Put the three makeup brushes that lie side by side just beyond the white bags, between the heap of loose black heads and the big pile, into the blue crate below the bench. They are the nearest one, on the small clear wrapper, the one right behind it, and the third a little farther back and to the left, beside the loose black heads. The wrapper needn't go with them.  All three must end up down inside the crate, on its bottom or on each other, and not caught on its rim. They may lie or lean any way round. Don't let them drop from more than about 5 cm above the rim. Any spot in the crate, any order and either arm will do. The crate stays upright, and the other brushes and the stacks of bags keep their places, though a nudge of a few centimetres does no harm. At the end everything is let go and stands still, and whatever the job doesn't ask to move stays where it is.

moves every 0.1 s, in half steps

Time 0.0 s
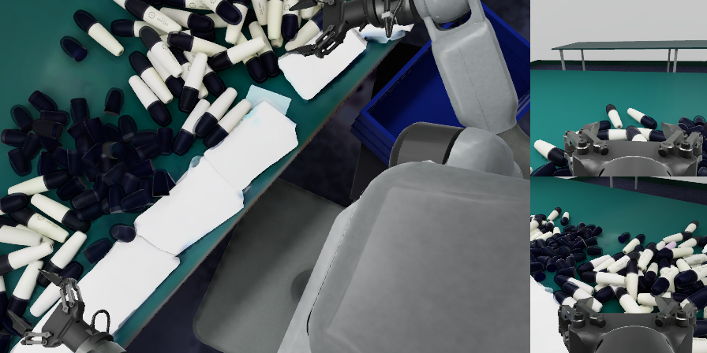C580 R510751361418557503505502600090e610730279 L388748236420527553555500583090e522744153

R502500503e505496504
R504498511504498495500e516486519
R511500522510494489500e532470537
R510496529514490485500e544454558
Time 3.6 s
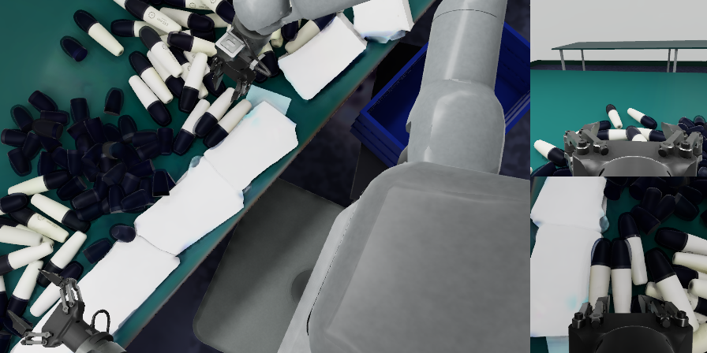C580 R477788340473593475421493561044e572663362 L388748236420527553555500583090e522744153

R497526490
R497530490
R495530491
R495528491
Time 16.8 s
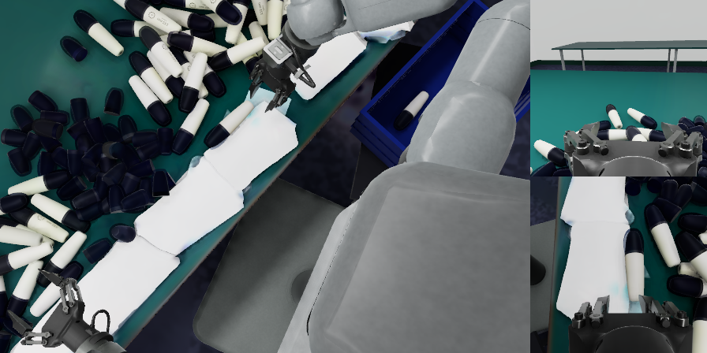C580 R495785334468591474429495570045e595663354 L388748236420527553555500583090e522744153

R462500483503496498500
R466504486
R462502488503498498500
R472504491
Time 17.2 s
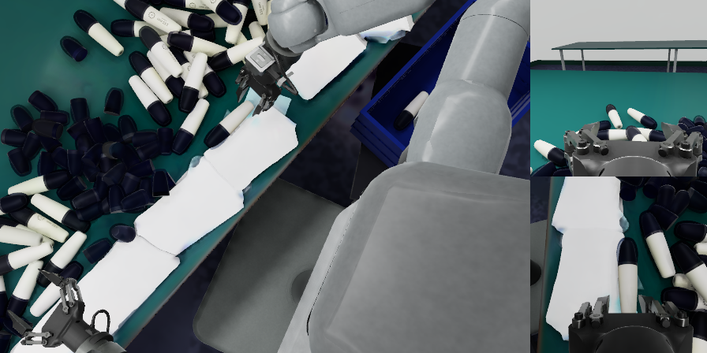C580 R489786332470592476428495569045e587663358 L388748236420527553555500583090e522744153

R475502489
R481502492502498499500
R486502497
R487500494502500499500
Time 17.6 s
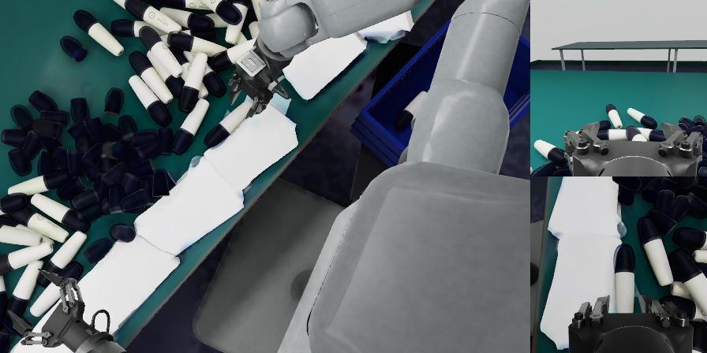C580 R486786331470593477428494569045e583663359 L388748236420527553555500583090e522744153

R486500497
R487500494
R488500496
R492502498502500499500
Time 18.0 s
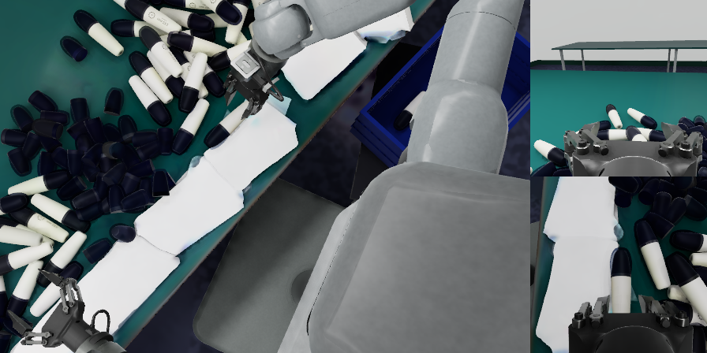C580 R483786331470593478428494569045e580664360 L388748236420527553555500583090e522744153

R496500498
R500500496
R500500496
R500500496
R500500496
R500500496
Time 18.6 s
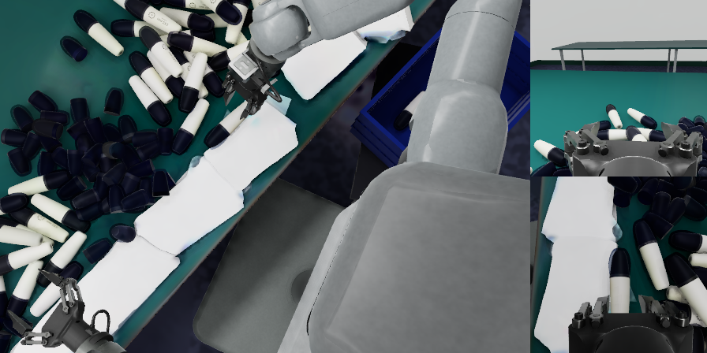C580 R483786330471593478428493569045e580664360 L388748236420527553555500583090e522744153

hold
hold
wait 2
R500518496500504500500
R498534489500508500500
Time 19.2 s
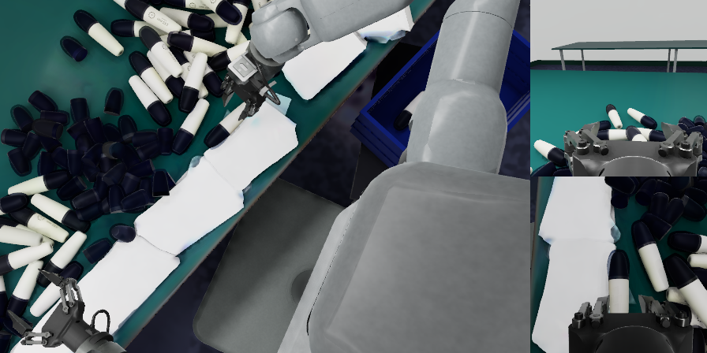C580 R482788330469593479430493571045e578664361 L388748236420527553555500583090e522744153

R505530490
R502526492
R495526496
R497526495
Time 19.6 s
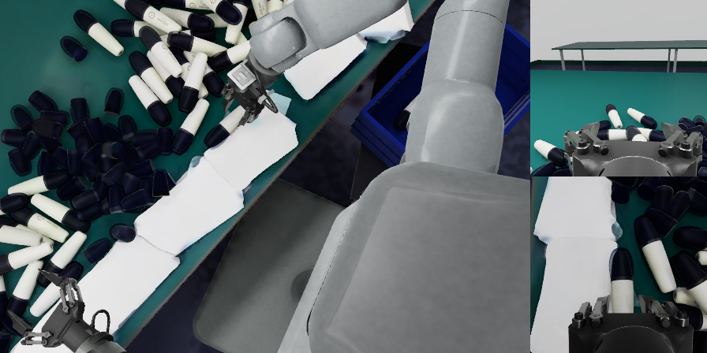C580 R482793328470593479431493572045e574665362 L388748236420527553555500583090e522744153

R498522497
R496518498
R498514497
R498512497
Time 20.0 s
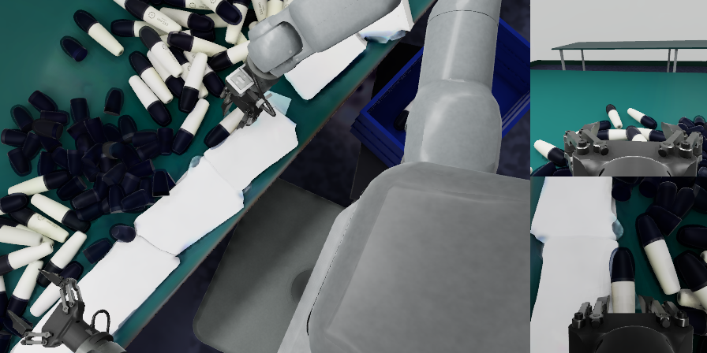C580 R481796327470593479431493572045e571665362 L388748236420527553555500583090e522744153

R499512498
R497512499
R499512498
R499508498
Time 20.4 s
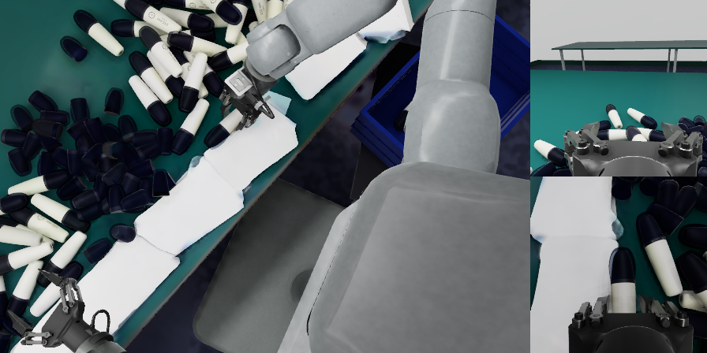C580 R480798327470593479430493572045e569666363 L388748236420527553555500583090e522744153

hold
hold
hold
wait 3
R501500502500500500460
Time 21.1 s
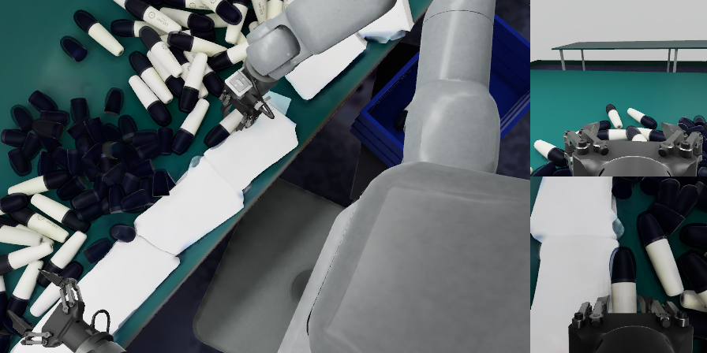C580 R480798327470593479430494572039e568666363 L388748236420527553555500583090e522744153

R501500502500500500460
R500500500500500500467
R500500500500500500468
R501500502500500500468
hold
R521458497
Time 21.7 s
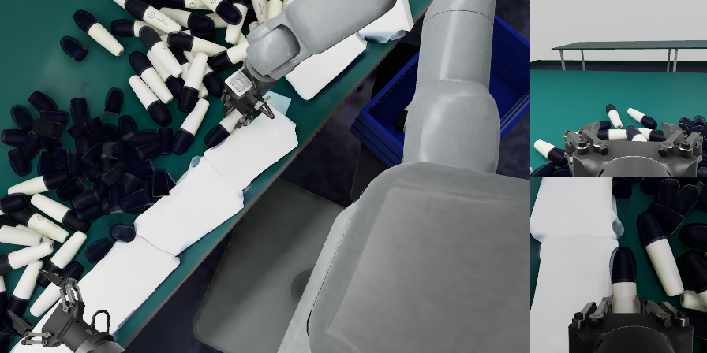C580 R482797327471593479430494571033e571666362 L388748236420527553555500583090e522744153

R541416494498500501490
R550426502493502504490
R555458518491504505490
R566476521492504502490
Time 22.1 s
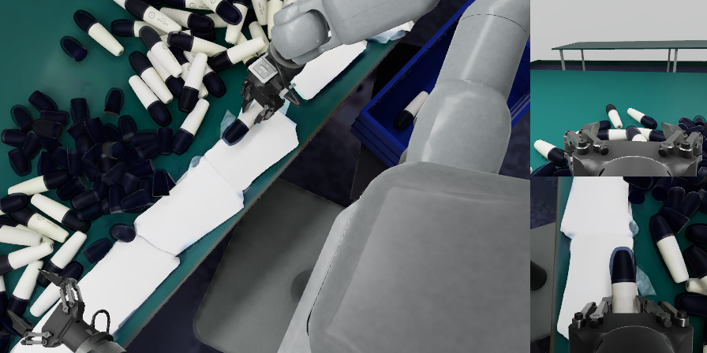C580 R493787327470592474429497571033e589663357 L388748236420527553555500583090e522744153

R543484514
R542492515495502503490
R555496514491498505490
R573502524491502501490
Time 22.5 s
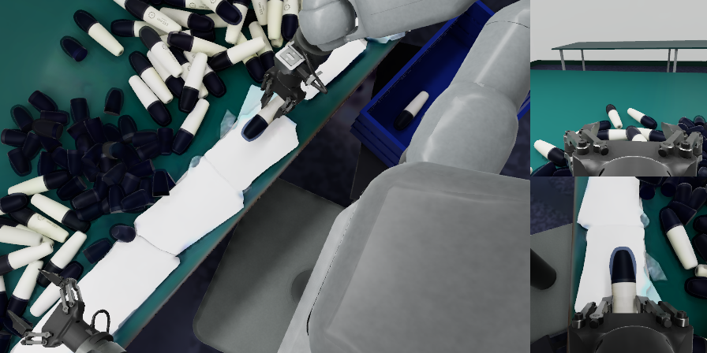C580 R504785329469590469428499570033e601662350 L388748236420527553555500583090e522744153

R552504520495504499490
R547502521
R560500518497500499490
R575504520
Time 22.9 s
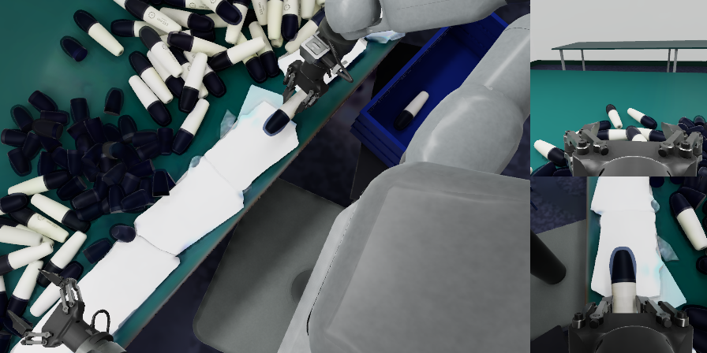C580 R515786332469589466428502570033e610661344 L388748236420527553555500583090e522744153

R548504518
R549502515501502497490
R561500517501498497490
R574502523502500496490
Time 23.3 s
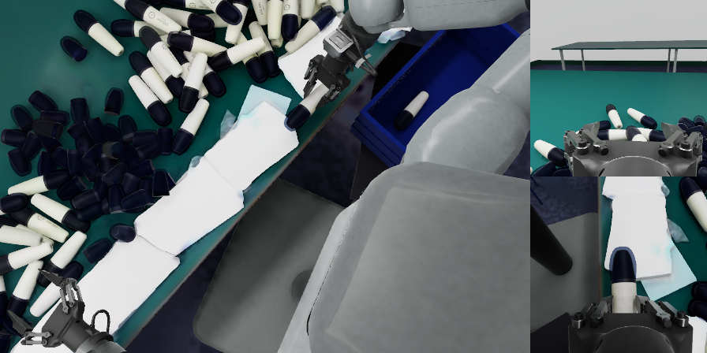C580 R527786335471590466428503569033e616659338 L388748236420527553555500583090e522744153

R550502517
R549502515502502496490
R561502517504500495490
R575504520504500495490
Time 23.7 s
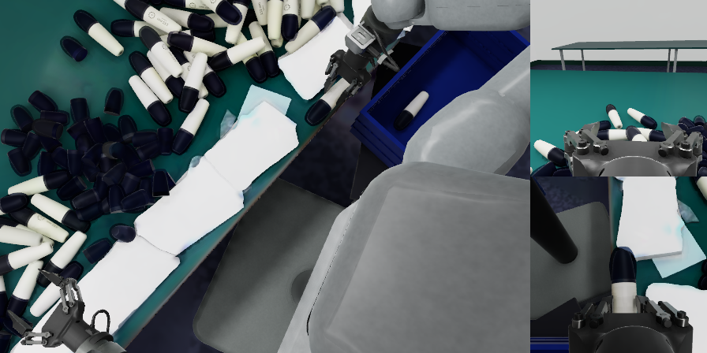C580 R538787338473591468428503569033e621656333 L388748236420527553555500583090e522744153

R549500512
R550504514502502496490
R559508516505500497490
R575512520506500494490
